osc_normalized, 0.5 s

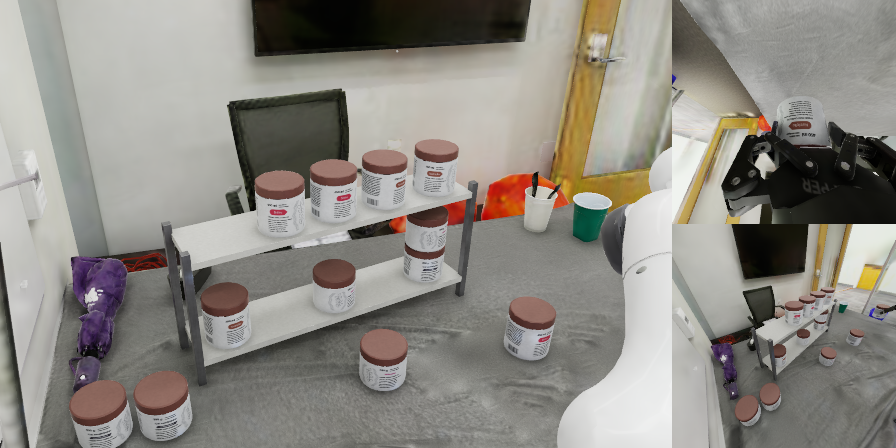R 574 -648 147, 63 -13 -77, 16 99 -3, 86. Camera -259 433 843, 84 -26 -48, -29 -96 0

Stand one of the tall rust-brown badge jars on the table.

[-0.105, -0.030, -0.410, 0.004, 0.008, -0.008, -0.05]
